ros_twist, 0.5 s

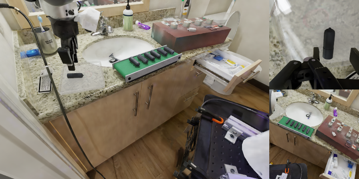R -39 695 71, -5 7 -100, -84 -55 0, 49. Camera -309 314 354, 65 30 -70, 45 -89 4

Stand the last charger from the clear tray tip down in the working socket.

twist: {linear: {x: -0.002, y: 0.003, z: -0.050}, angular: {x: 0.00, y: 0.00, z: 0.00}}
gripper: {position: 0.042}
